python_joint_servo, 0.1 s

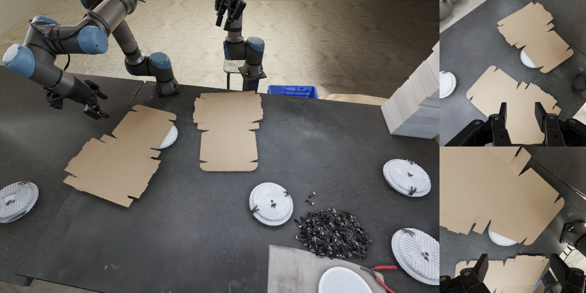R joints -110 -104 -73 -112 104 69, 451 -542 325, -24 32 -92, -97 -2 24, 88. L joints -105 -81 -74 -97 72 50, 391 -26 548, 19 -40 -90, -93 -37 -3, 45. Camera 1154 -243 915, -54 14 -83, 27 96 -2
right.servo_j([-1.919, -1.821, -1.280, -1.949, 1.820, 1.206])
right.gripper.move(0.088)
left.servo_j([-1.832, -1.418, -1.288, -1.699, 1.257, 0.875])
left.gripper.move(0.045)

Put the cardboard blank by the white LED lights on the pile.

right.servo_j([-2.099, -2.063, -1.101, -2.107, 1.927, 1.468])
